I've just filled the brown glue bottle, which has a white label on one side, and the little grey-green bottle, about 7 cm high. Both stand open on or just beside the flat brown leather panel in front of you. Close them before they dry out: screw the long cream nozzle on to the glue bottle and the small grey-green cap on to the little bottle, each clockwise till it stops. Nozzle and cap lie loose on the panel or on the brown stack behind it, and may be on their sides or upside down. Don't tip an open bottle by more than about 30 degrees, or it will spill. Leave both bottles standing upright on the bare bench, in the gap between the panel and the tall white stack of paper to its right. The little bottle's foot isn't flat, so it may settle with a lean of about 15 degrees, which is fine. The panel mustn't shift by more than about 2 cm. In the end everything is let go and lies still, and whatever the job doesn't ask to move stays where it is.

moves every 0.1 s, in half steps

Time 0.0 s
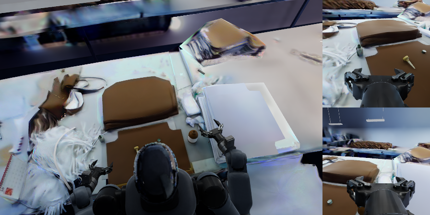C555 R558761401464526590593499537103e585772248 L398801354512558581599498486104e428766213

L522502497498530516460
L541502492498562533460
L546510494495572539460e345440503
L540512499493570539476e344446527
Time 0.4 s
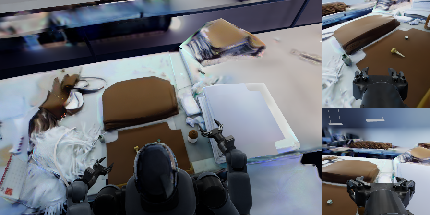C555 R558761401464526590593499537103e585772248 L407800354531563571583519448061e407758214

L547510506495574539488
L544508512495574539495
L545508520495572539500
L546508524497572539500
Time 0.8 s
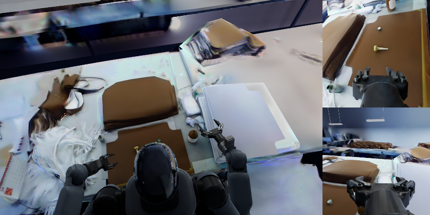C555 R558761401464526590593499537103e585772248 L415801357542575551543533416053e379750228

L546510528497572539500
L545510532495572539500
L543510537495572539500
L538510539497572541500
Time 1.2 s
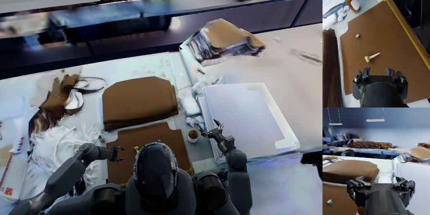C555 R558761401464526590593499537103e585772248 L428802364542587526482536408053e353717271

L527520539496576547500e543180805
L549524546494586549500e603274799
L570524553494590547500e635364768
L566522556495582541500e638432705
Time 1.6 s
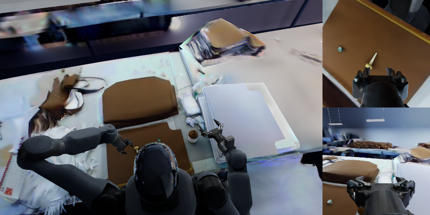C555 R558761401464526590593499537103e585772248 L437805372520598505426518435053e369675321

L546522558497572539500
L541518565499570538500
L524510543499542524500
L509502521501510506500
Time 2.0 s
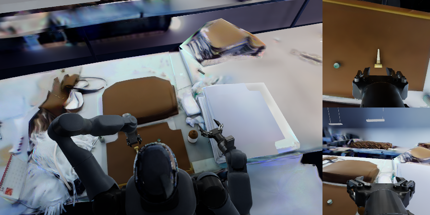C555 R558761401464526590593499537103e585772248 L444808381500600500405500468053e391670343

L495502505
hold
hold
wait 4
L498536500
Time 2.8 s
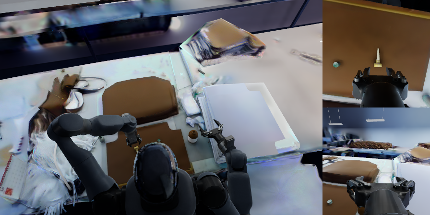C555 R558761401464526590593499537103e585772248 L444809382501600501406501467053e390672343

L496574499
L495570491
L499546496
L503518504
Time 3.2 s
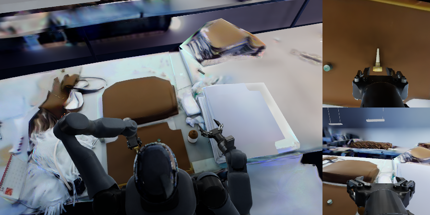C555 R558761401464526590593499537103e585772248 L443821381501600500406501467053e392678348

L500506500
L500500502500500502460
L500500502500500502460
L502498500500500502460
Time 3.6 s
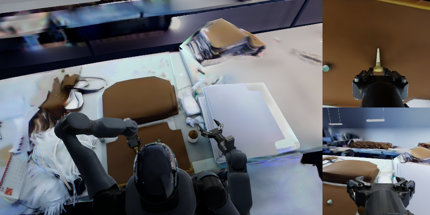C555 R558761401464526590593499537103e585772248 L443821381500600500406500467029e392678348

L502498500500500500472
L502500500500500500472
L502500500500500500472
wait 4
R486492544519482477460 L506460501500498498490
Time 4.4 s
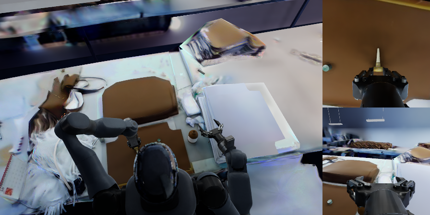C555 R557760402463525589592495540099e588771251 L443820381500600500406500466029e392678348

R470486589538466455460 L514422502499498496490
R468492593543460448460 L555410519500486482490
R470494579543460448472 L586422525496474470490
R474494562543462448484 L594426538496470468490
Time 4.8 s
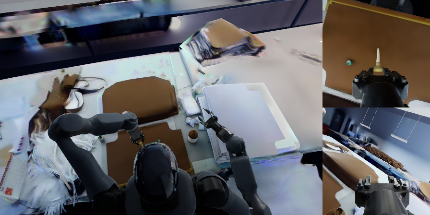C555 R550756418445513582567448553051e604766269 L456804384514599498412512454029e389673343

R474492550543462448493 L593424546498470468490
R474492534543462448500 L593426546500468468490e481514492
R477490523545462446500 L593426546498468468490e481518496
R476490505545460446500 L596428542496468468490
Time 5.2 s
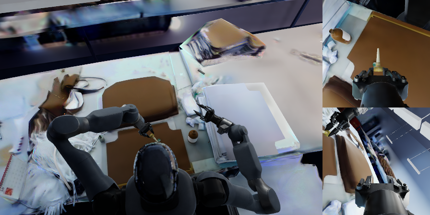C555 R544754424430512570530416545048e612760283 L474791390534594500427527437029e386674342

R477488493543460448500 L597428544498468468490
R479488481542464450500 L594428542498468468490
R480486472542466452500 L594428540498468468490
R481486466535470461500 L594428542498468468490
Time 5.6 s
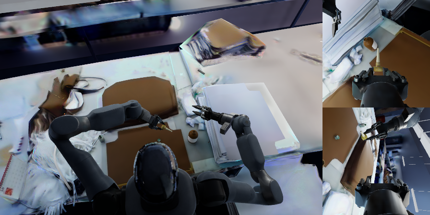C555 R539753419418522554486403518048e616755292 L494776398554584509452539422029e386677343

R483486464530474468500e575316504 L596428540498470468490
R481498446529472460500 L596428538496470468490
R477504430530468456500 L596428538496470468490
R472498415533466457500e513388476 L556458523500482482490e504524514
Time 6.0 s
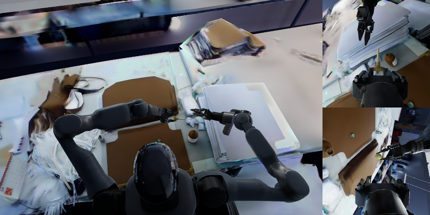C555 R536748410417533544458410488048e628720291 L515760407569569521482545413029e388680347

R470500399536462453500e505410461 L515490506501496494490e497516506
R473502419525470464500e502438469
R476504439517478476500e502456482
R481506460508486485500e501476490
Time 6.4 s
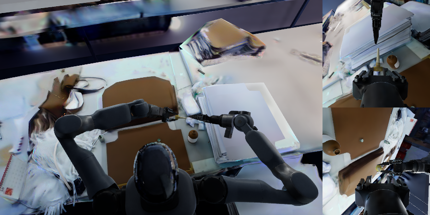C555 R533748400417541538447421470048e628711287 L516759407570568522484546412029e388682347

R492506483501494496500
R499504496
hold
hold
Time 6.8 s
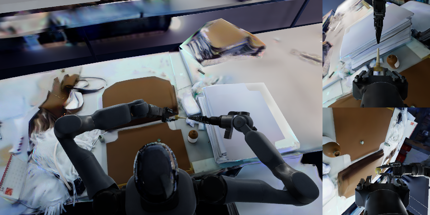C555 R533748398417542537446422469048e628710288 L516759407570568522484546412029e388682347

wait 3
R466520517
R432538531500502498500
R417546527
R424538522
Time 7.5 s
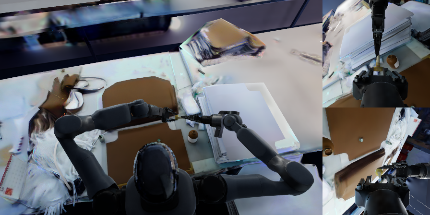C555 R523754404418543538445422469048e628709297 L516759407570568522484546412029e388682347

R444532520
R457526514
R479514509
R492506501
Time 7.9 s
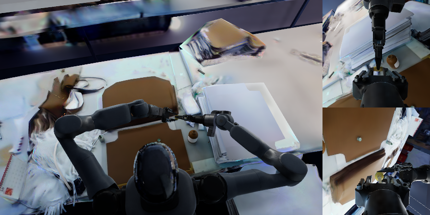C555 R514759407418543538445422469048e627709306 L516759407570568522484546412029e388682347

R500502500500500500460
R500502500500500500460
R500502500500500500463
R500500500500500500471
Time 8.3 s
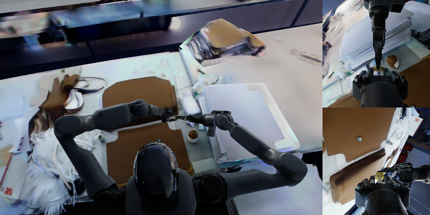C555 R514759407418543538445422469029e627709306 L516759407570568522484546412029e388682347

R500500500500500500471
R500500500500500500471
L500500500500500500527
L500500500500500500527
L500500500500500500524
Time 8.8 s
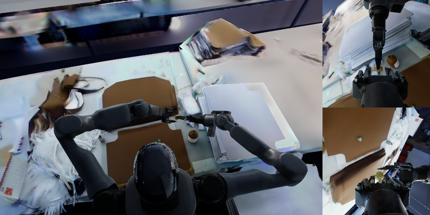C555 R514759407418543538445422469029e627709306 L516759407570568522484546412050e388682347

L500500500500500500508
hold
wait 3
L471470492
L441442482
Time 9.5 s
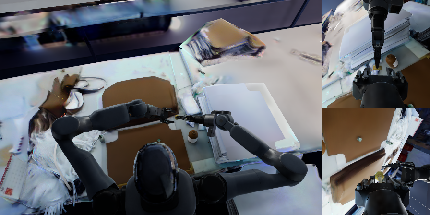C555 R514759407418543538445422469029e627709307 L512756406570568522484545412054e386683346

R508504499498490502490 L489498479488490489540
R518506496497478504490 L555576472475482479540
R532514500494472499490 L577628457466480474536
R538518501493468495490 L572622466468478472517
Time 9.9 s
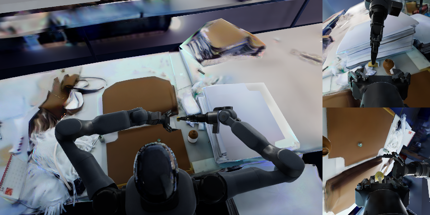C555 R517760404412543521452421462029e625707312 L520770402577560522502532405096e385694348

R545516502496460488490 L568622467466478472507
R553518503497456480490 L566622469466476472500
R576524494498446456490e419324616 L556624480468474472500
R601526501501442435490e398322613 L551628477468474472500
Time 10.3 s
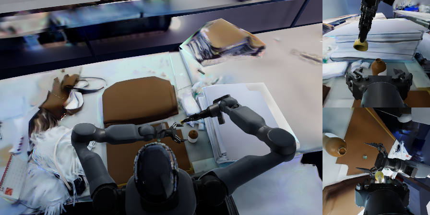C555 R522765402415552496456424452029e619693328 L532790395584549522520510403099e390715354

R605522504510452422490e391330575 L525582491480484485500
R584516509516468423490 L504534501494496499500
R570522493520480423490 L498494518e516466514
R559520488524486422490e366352492 L500496512e519460518
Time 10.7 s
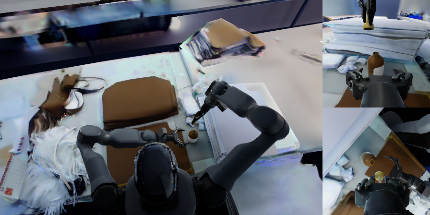C555 R541770403459590486437461432029e597662338 L536801393586545523527499404099e393724355

R554518481523494428490e360368482 L497502510
R550518479524500436490 L497502508
R530514480511502464490 L499498508
R504506481501498490490e469482496 L499498506e509480507
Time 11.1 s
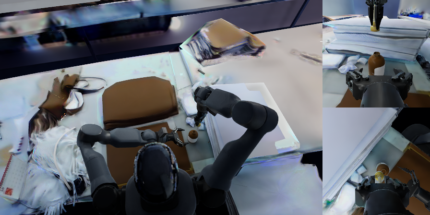C555 R550773401500600500430500428029e575642334 L536801394586546524527500404099e394721356

R503504494e486494500 Le509480507
R499500496
hold
hold
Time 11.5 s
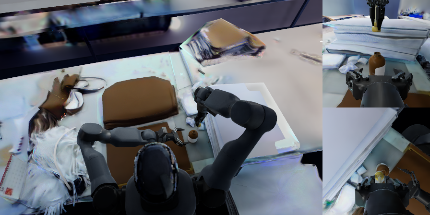C555 R550773401500600500430500428029e574641334 L535801394586546524527500404099e395720357

hold
hold
hold
hold
L527516508
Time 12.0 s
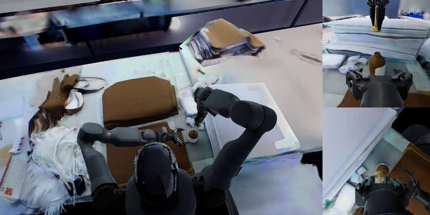C555 R550773401500600500431500428029e574641334 L536801395586546524527501404099e397720358

L557532519
L565536520
L554530523
L537520519e547508516
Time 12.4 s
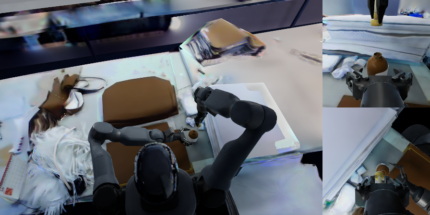C555 R550773401500600500431500428029e574641334 L548807398586546524526500404099e407725362

L528514512e538498513
L511508509
L501504504
L498502500500498500460
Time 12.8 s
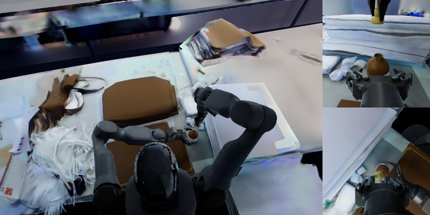C555 R550773401500600500431500428029e574641334 L550809399586546524527500404099e412725363

L498500500500500500460
L499500496498500498460
L499500496498500498460
L500500498500500500460
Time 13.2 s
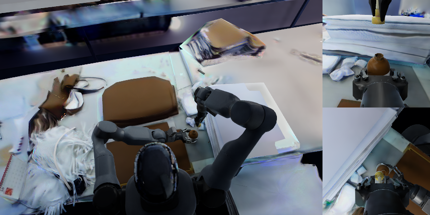C555 R550773401500600500431500428029e574641334 L550809399586545524527500404067e411725363

L500500498500500500460
L500500498500500500460
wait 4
R500522500 L508474499
R500544500 L516448498
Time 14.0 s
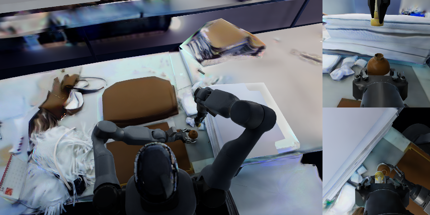C555 R550775401500600501431501428029e573642336 L550807399585547524528500404067e412724363

R501558494e460506536 L538466501
R499556494e448502535 L555500503
R505534495 L536516501
R506514497 L510502513
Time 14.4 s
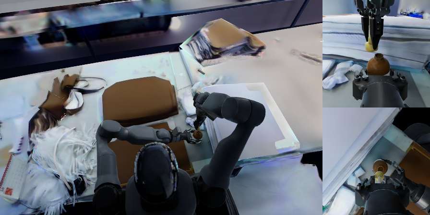C555 R550784400500600500430500428029e567643341 L557806397586546523526500404067e417725365

L500494516
L502494512
L502494512
L501494508
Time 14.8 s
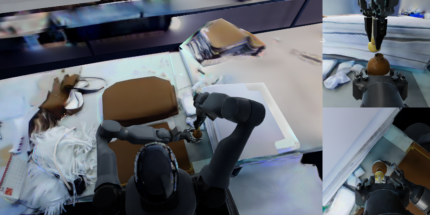C555 R550784400500600500430500428029e567643341 L557806399585546524527500404067e417725365

L503496504
L502496502
hold
hold
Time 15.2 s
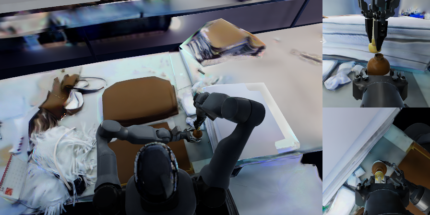C555 R550784400500600500430500428029e567643341 L557806399586546524527500404067e417725365

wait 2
R507510491498502502490
R513520480
R512524482e467494508
R501524490e452494515
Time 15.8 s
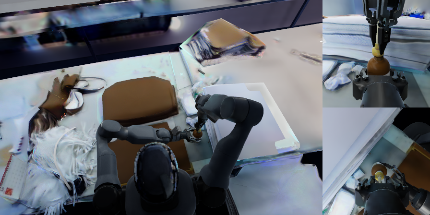C555 R551787399499600500430499429029e566643341 L557806399586546524527500404067e417725365

R501520496
R501518494
R500516498
R500516498
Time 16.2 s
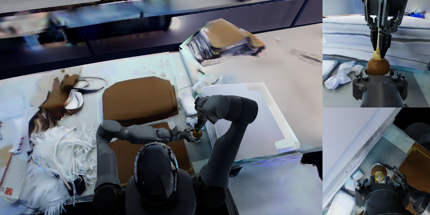C555 R551790398499600500430499429029e562644344 L557806400585546524527500404067e417725365

R500512498500540498490e481502509
R502506500500580498490e471496506 L504494499
R506504497500590498490 L506492499
R506504497500592498490 L506492499
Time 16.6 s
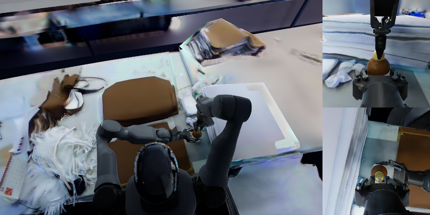C555 R551791398499600500403499477029e557643345 L557807400585547525528500404067e417725365

R506502497498592498490 L506492497
R506502497498590498490e490500503 L504492497
R506504497500550498490e518502500 L504494497
R504504497500512500490 L502498498
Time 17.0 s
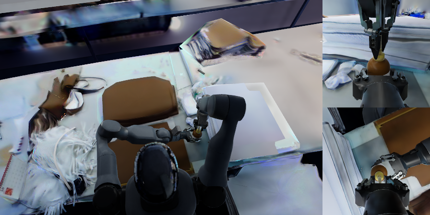C555 R551791398500600500403500524029e552643346 L557806400585546525528500404067e417725365

R502504498
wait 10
R502502498500540500490
R502504498500580500490
R503504496500592498490e520502499
